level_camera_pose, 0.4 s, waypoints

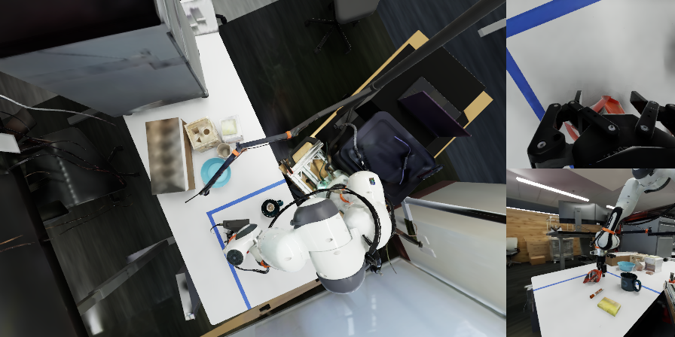R -69 1044 -319, 0 100 2, 100 -1 6, 88. Camera 1081, 0 100 4, 100 0 0
R483761170500600502600499506088

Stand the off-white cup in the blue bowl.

R481757188497599511599502511088
